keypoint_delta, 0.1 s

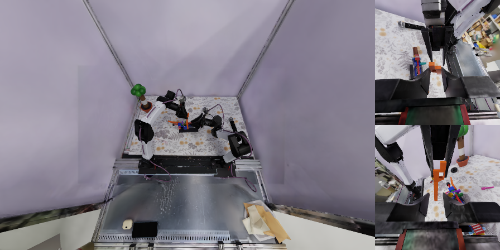R 37 753 457, -97 -10 20, 14 41 90, 41. L -3 712 490, 93 26 -27, -15 -41 -90, 29. Camera 972, 0 87 50, 100 0 0

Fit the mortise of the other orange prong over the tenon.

R490498501500508520502502499 L500500500504512526496488474
